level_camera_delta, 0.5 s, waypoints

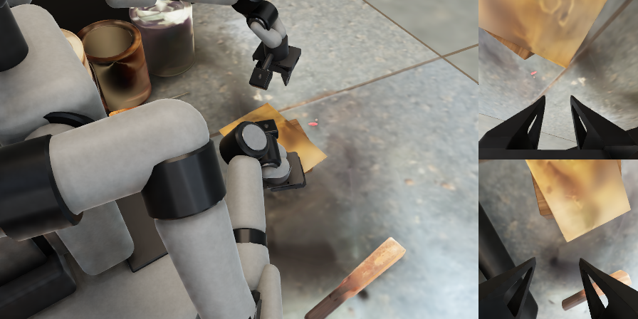R 63 798 530, -1 96 27, 99 -4 17, 71. L 94 796 852, 12 99 7, -88 7 46, 42. Camera 947, -1 80 60, 100 1 0

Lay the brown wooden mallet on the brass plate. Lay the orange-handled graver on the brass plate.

R554523459493437486503 L417510497500518520499
